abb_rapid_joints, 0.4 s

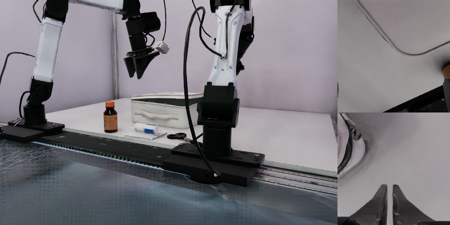R joints 8 113 94 -36 -31 -34, 472 -175 151, 43 58 -70, 79 -61 -2, 0. L joints -33 104 98 -70 1 4, 303 113 178, 19 -14 -97, -59 -80 0, 85. Camera -570 -490 237, 87 46 -19, 47 -88 0
T_ROB_R: MoveAbsJ [7.5,112.8,93.7,-35.5,-31.0,-33.7], vmax, fine, tool0;
T_ROB_R: g_MoveTo 0.0;
T_ROB_L: MoveAbsJ [-32.6,104.5,97.6,-70.3,0.9,3.7], vmax, fine, tool0;
T_ROB_L: g_MoveTo 85.5;

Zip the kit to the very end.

T_ROB_R: MoveAbsJ [7.5,113.5,94.2,-35.3,-31.5,-33.7], vmax, fine, tool0;
T_ROB_L: MoveAbsJ [-32.6,105.0,97.8,-70.4,0.9,3.7], vmax, fine, tool0;
T_ROB_L: g_MoveTo 86.0;
